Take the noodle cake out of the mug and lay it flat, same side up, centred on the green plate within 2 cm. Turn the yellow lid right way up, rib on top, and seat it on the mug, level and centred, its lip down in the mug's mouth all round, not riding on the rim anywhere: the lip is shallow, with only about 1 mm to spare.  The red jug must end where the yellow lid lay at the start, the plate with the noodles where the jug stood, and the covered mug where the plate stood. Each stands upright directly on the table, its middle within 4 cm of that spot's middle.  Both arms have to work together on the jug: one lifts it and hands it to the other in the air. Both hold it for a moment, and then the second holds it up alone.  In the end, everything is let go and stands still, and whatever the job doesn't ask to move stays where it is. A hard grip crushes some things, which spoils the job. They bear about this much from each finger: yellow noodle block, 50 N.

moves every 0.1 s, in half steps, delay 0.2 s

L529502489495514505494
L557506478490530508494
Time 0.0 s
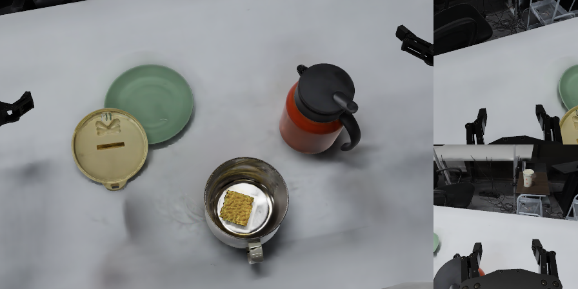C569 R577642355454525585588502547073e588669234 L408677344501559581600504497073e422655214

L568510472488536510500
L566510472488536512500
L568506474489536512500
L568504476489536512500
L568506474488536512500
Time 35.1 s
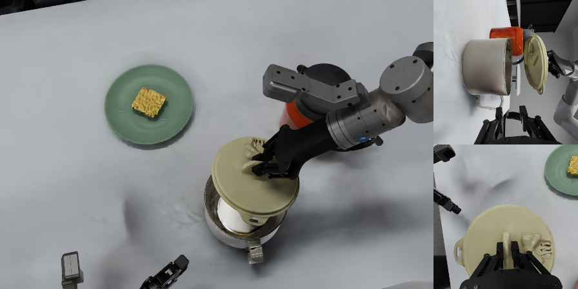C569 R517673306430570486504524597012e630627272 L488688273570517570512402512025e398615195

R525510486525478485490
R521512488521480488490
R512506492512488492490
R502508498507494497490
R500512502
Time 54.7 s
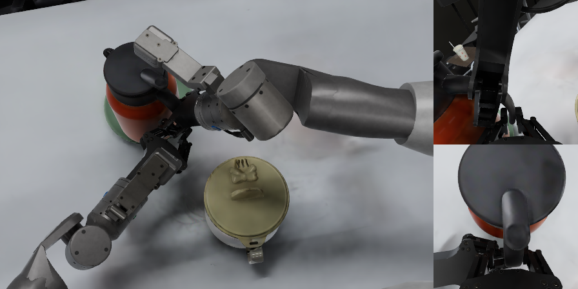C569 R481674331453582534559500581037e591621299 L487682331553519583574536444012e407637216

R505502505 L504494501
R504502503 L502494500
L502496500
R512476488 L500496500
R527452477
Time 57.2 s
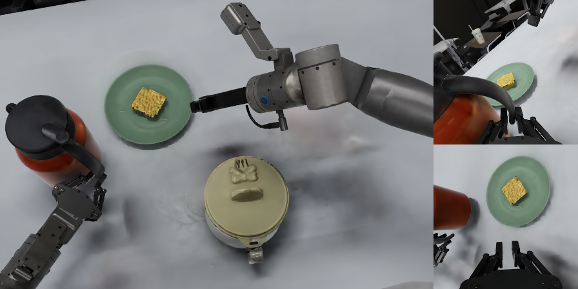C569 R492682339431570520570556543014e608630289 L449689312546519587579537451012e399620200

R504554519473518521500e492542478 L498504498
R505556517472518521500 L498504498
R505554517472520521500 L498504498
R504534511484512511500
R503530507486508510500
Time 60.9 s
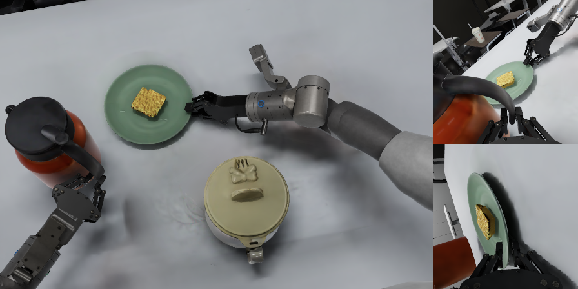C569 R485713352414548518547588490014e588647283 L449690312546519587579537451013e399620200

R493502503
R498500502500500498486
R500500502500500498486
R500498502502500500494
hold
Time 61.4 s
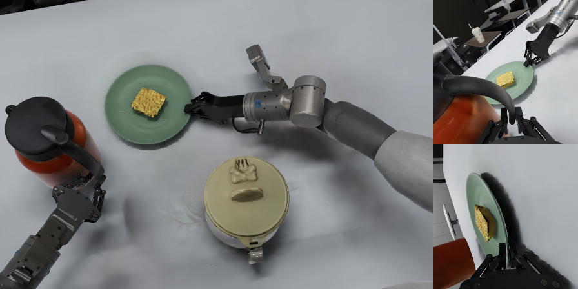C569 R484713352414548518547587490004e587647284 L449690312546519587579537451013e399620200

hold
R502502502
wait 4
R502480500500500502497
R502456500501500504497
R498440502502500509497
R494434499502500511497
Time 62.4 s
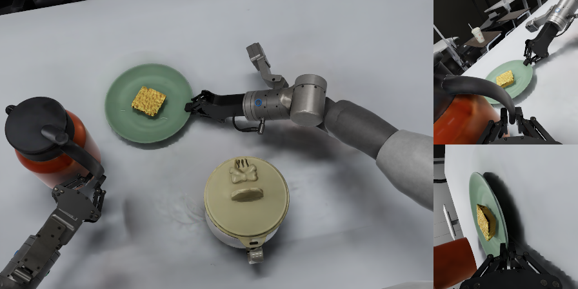C569 R485710352414548519547588491003e589647284 L449690312546519587579537451013e399620200

R494458499500500508497
R496480499
R494490499
R494490499
R494490499
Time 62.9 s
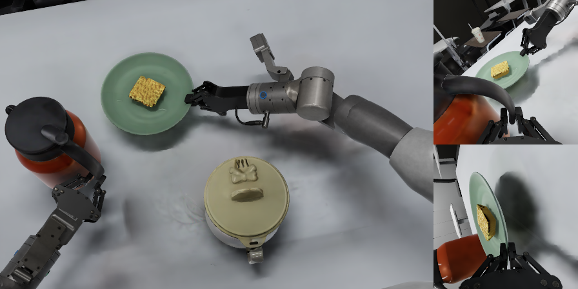C569 R485703352413545519544589491003e593646283 L449690312546519587579537451013e399620200

R494490499
R494492499
R496494499
R498496500
hold
hold
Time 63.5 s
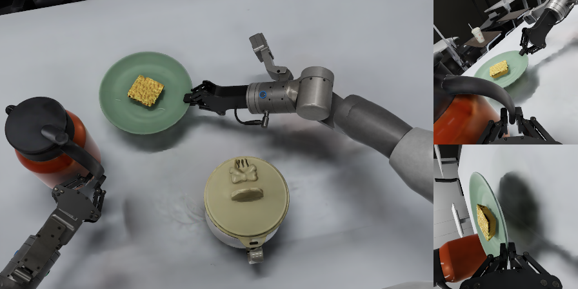C569 R484702352412544519543590491003e594646283 L449690312546519587579537451013e399621200

hold
R529500495 L527500507
R559500491 L554502516
R573506490 L572498518
R572506487 L557504519
R572506485 L543512519
R572506487e546500470 L535516517
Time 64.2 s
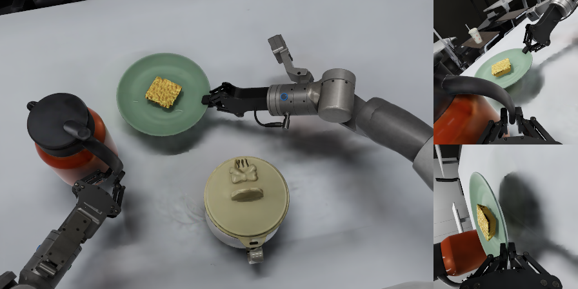C569 R496702350412543519542590492003e603645280 L459691315546519587579537451013e401626203

R572506487e544500470 L522524514
R574504488 L514530513
R572506487 L506532511
R570506487 L505522507
R572506487 L502514502
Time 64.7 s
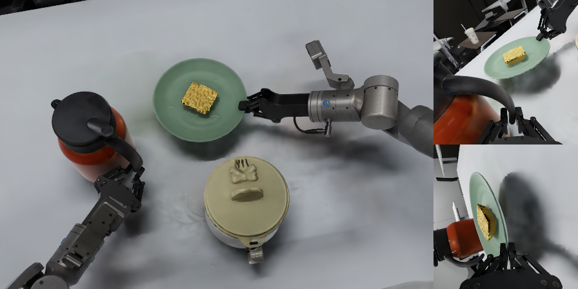C569 R514702347412543519542590492003e615643274 L465698318546519587579536451013e403632206

R571506489 L502510500
R572506487 L502506500500502500514
R574508488 L502502500500502500513
R572508487e530490473 L502504500498500500510
R574508488e527490475 L501510496
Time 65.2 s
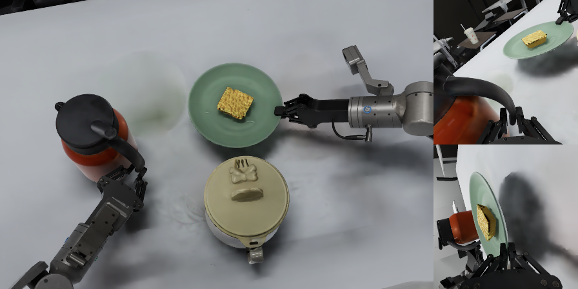C569 R532702344412543519542590492003e624638269 L465699319546518587579537451023e405635207

R576506488 L501510496
R573508490 L501508496
R573508490 L501506496
R576506488 L501506496
R576508488 L500504498
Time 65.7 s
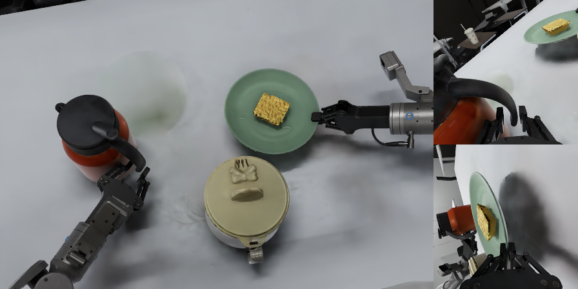C569 R549702341411543519542590492003e631634264 L465700319546519587579536451024e404634207

R569516489 L487502473
R567522489499500496497 L472500446
R547520491 L477502453
R523532496499502496497 L507502454496510501494
R509550496499502496497 L531496445494520501494
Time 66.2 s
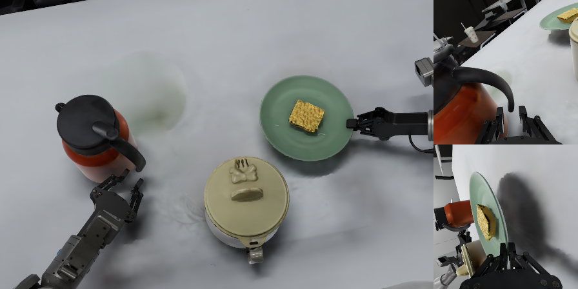C569 R565705339412544519543590492003e634631262 L461700311546519587579536450024e403631204

R505538497 L522498461494514501495
R502520500 L531496467494516501500
R502514502 L548496460491524502500
R502516500 L548494462491522502500
R502510500 L548492462491522502500
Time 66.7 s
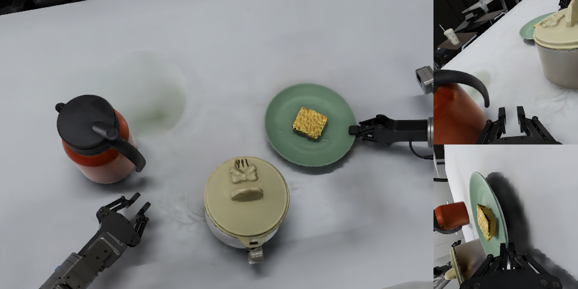C569 R566712338413545519545589491003e632633263 L470700300560526576569533435018e401626201

R502504500 L555492458489526502500
L548492462492524500500
L548492464492524500500
Re502490509 L553494459489526502500
Re502490509 L548490464492522500500e501504496
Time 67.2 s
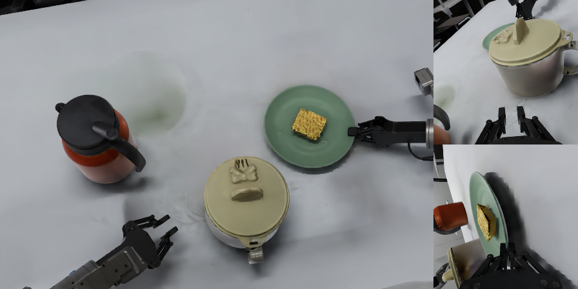C569 R566713338413545519545589491003e632634263 L483700289574533558552527419018e400623201

L548490464494522501500e503506496
L550494461491524502500
L548492464492522500500
L530492483498512500500
L523494486498510500500
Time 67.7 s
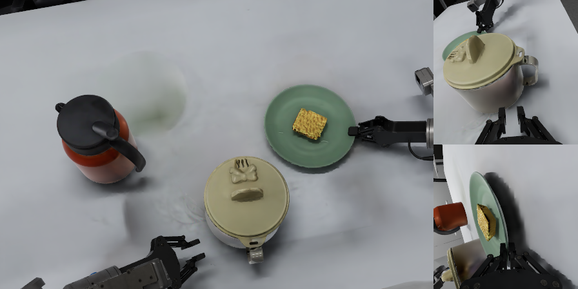C569 R566713338413546519545589491003e632633264 L496699279584539538533520408018e400624202

L524496482496512501500
L525494485496510501500
L521494488498508500500
L516496489498508500500
L514498490498506500500
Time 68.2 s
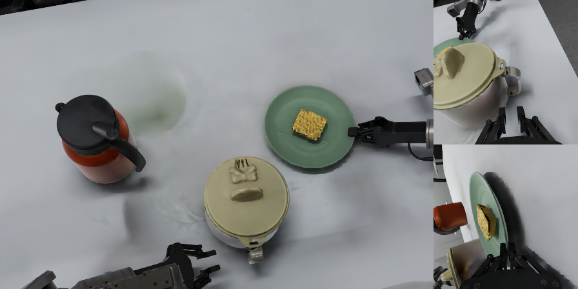C569 R566713338413546519545589491003e632633264 L501698275587540529525516404018e400626203

L511496494498506500500
L511496494
L511496496500504500500
Re500490508 L512496492500506500500
Re500490508 L507498495
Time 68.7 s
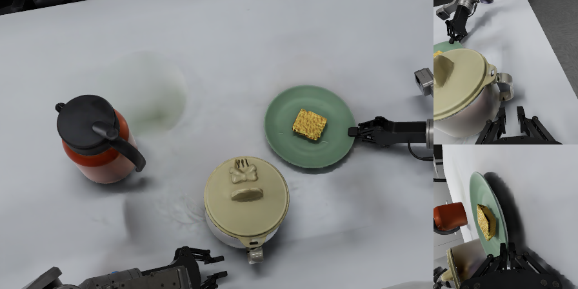C569 R566713338413546519545589491003e632633264 L504698272588541524520514403018e401626204

hold
hold
hold
hold
hold
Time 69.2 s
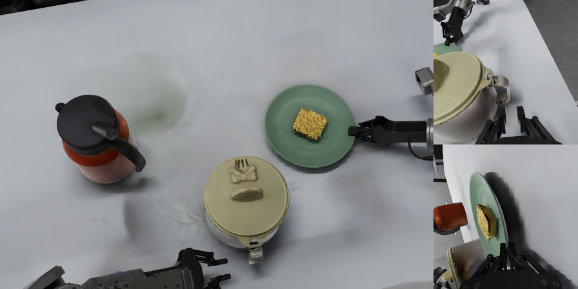C569 R566713338413546519545589491003e632632265 L505698272588541523518514403018e401627205

hold
hold
R500500500500500498514 L527510507
R500500500500500498511 L554520515
R502500500498498500508 L539512511
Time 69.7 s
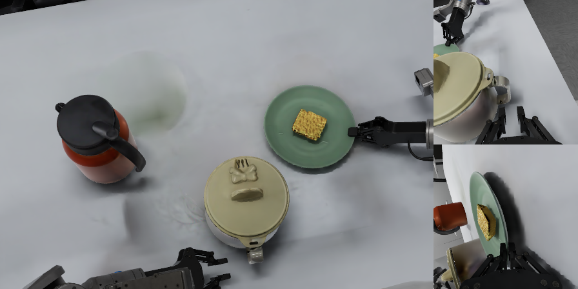C569 R566713338413546519545589491005e632632265 L507699272588541522518515403018e402629206

L525510509
L526516511
R522490492 L533518510
R543478488 L531518510
R536486493 L517510507
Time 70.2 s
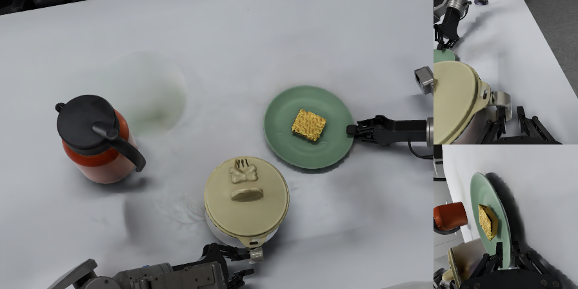C569 R567712338413546519545589491014e633630265 L517702274588541522518515403018e405636210

R528486491 L507506505
R531482490 L505506505
R534482492 L505506505
R520490494 L502504502
R513490494 L497504504500498502483
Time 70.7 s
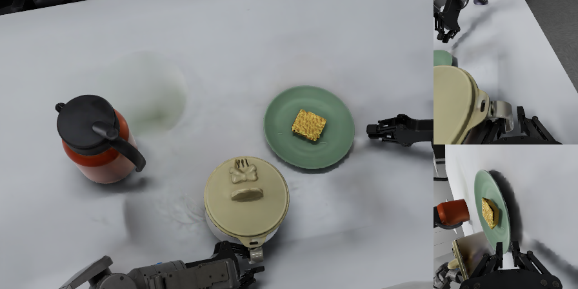C569 R576707337413546519545589491014e636626263 L520704275589541522518514403018e408639212

R513486494 L498504502500498500483
R515486497 L500500502500500500493
R513488498
R511490496
R509490496
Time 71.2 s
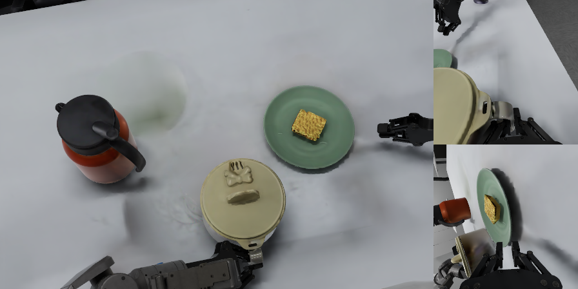C569 R579704336413546519545589491014e638623262 L520704275588541522518514403005e408640212

R509490498
R509490498
R506494499
R504496499
Re501492504
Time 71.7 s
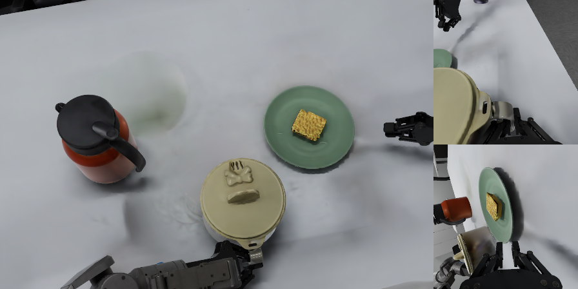C569 R581702335413546519545589491014e639621261 L520704276588541522518514403005e408640212

hold
hold
hold
hold
hold
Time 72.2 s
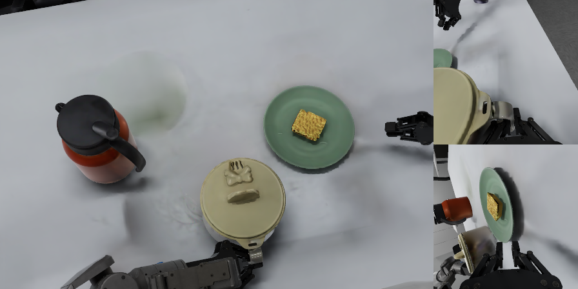C569 R581702335413546518545589491014e639621261 L520704276588542522518514403005e408640212

hold
hold
hold
L500488500
L500476500
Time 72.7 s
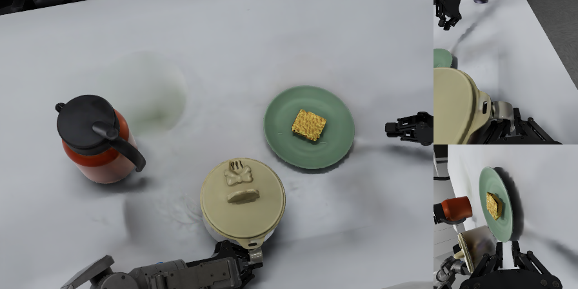C569 R581702335413546518545589491014e639621261 L520704276588542522518514403005e407639212

L502448500
L502430498
L502450500
L502482500
hold
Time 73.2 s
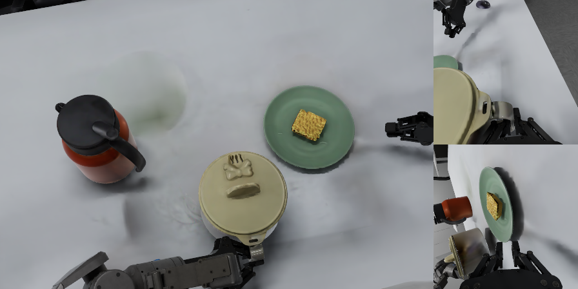C569 R581702335413546518545589491014e639621262 L520694276588542523518514403005e405636211

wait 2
L493498527500490500496
L485500558500482500496
L480500573502478498496
L487500544502486500496
L486502542500486500496
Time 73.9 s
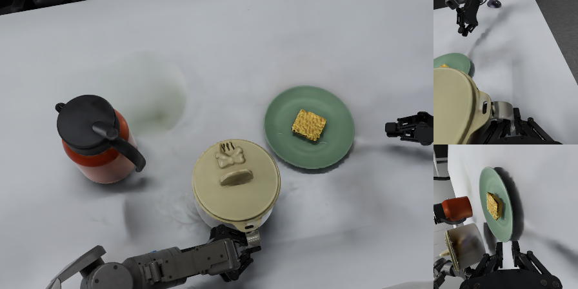C569 R581702335413546518545589491014e639621262 L517694285585541532528514405005e406636212

L483500558500482500496
L478500573502478500496
L480498573502478500496
L478500573500478500496
L478500573500478500496
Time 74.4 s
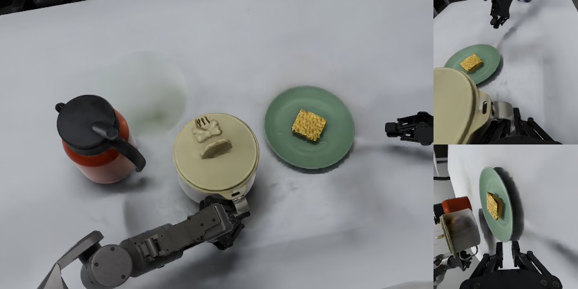C569 R581702335413546518545589491014e639621262 L513694299579542545543514411005e408639214

L487500544502486500496
L487498544502486500496e514518503
L482500560500482500496
L476500573502478500496
L486500542500486500496
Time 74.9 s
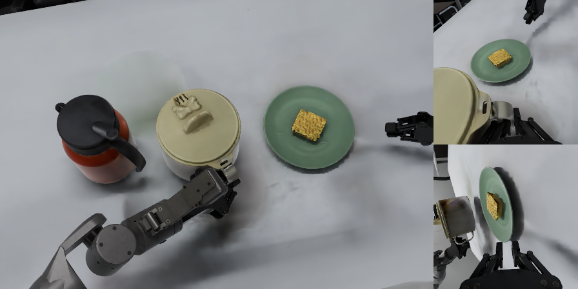C569 R581702335413546518545589491014e639621262 L508694314571542557557514419005e411643217

L487498544500486498496
L482500562502482500496
L475500575502478500496
L477498575500476500496
L478500573500476500496
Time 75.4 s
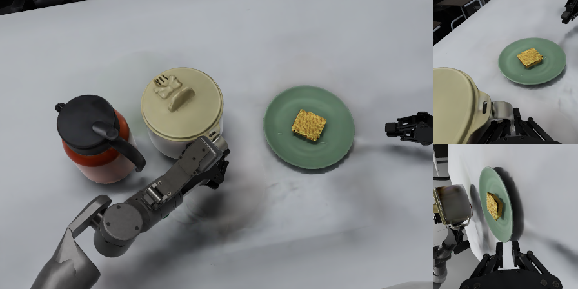C569 R581702335413546518545589491014e639621262 L504695329561541568569514429005e416648222

L479496567502478500496
L477498569502474500496
L476498571502470500496e547532521
L484500550500478500496e538526513
L483502546500474498496
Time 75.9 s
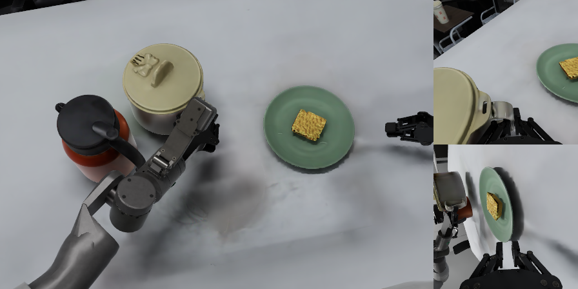C569 R581702335413546518545589491014e639621262 L498695347543541580584515447005e424653228

L476504552500466500496
L487502534500478500496
L490510522500484500496
L481520527500478500496
L489516516500484500496
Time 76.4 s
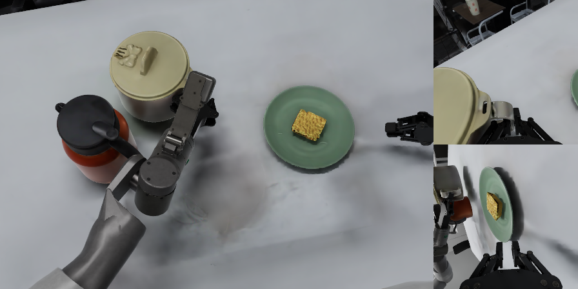C569 R581702335413546518545589491014e639621262 L493695356525541588593514466005e433658232

L494518499
L491522494
L491526492
L496522491
L496520491
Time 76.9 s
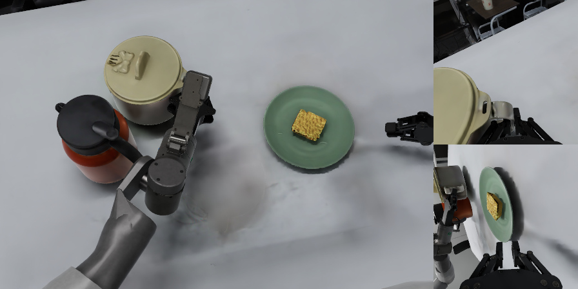C569 R581702335413546518545589491014e639621262 L491700358519541589595514473005e437660232

L495516495
L499516496
L500516498
L501518496
L500512498
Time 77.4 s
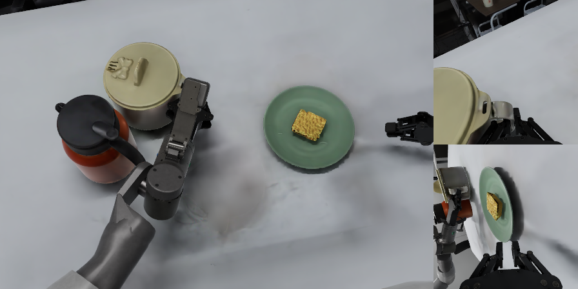C569 R581702335413546518545589491014e639621262 L490703357519541589595514473005e437660231

L501508496
L501506496
L501506496
L501506496
L501506496
L500504498
L500504498
L500504498
L500504498
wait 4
L500502498498500500514
L500502498498500500513
L500500500500500500510
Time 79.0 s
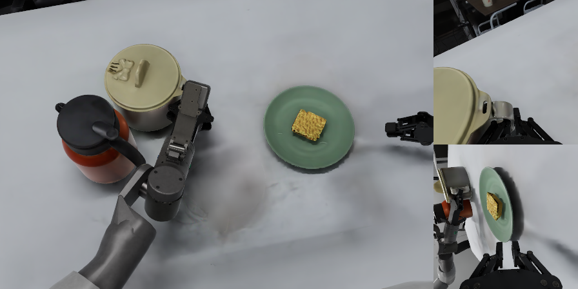C569 R581702335413546518545589491014e639621262 L490705357519541589595514473007e437661231

L499496504
L499496504
L500496502
L500496502
L500496502
L500496502
L496486479
L490476455
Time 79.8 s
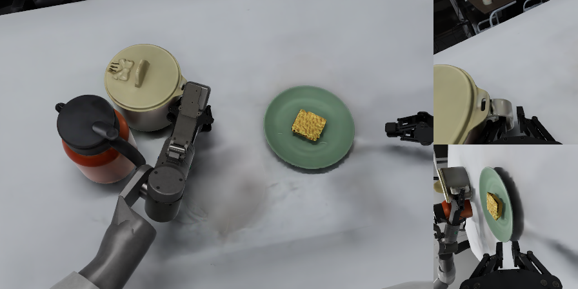C569 R581702335413546518545589491014e639621262 L490705357519541589595514473017e436660230

L492488466
L494486466
L491478453
L489468449
L491464451
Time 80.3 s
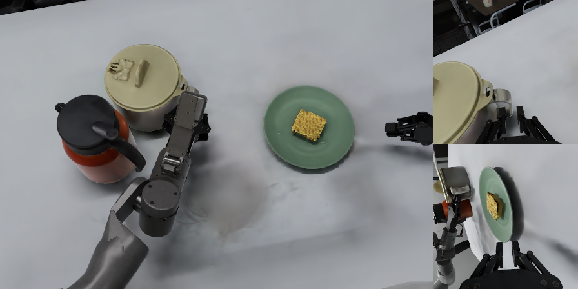C569 R581702335413546518545589491014e639621262 L488699347519541589595515473017e432660224

L493476472
L498494489
L498502498
L498504498
L498504498
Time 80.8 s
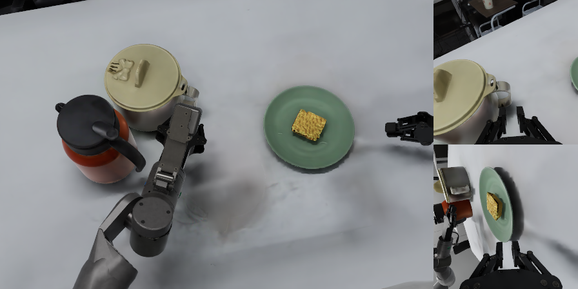C569 R581702335413546518545589491014e639621262 L487694341519541589595514473017e427658219

L498504498
hold
hold
hold
hold
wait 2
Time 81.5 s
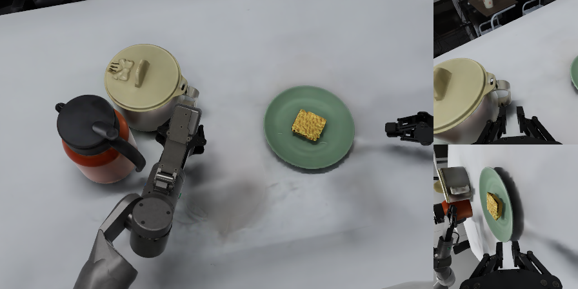C569 R581702335413546518545589491014e639621262 L487694341519541589595514473017e427658218

hold
hold
hold
hold
hold
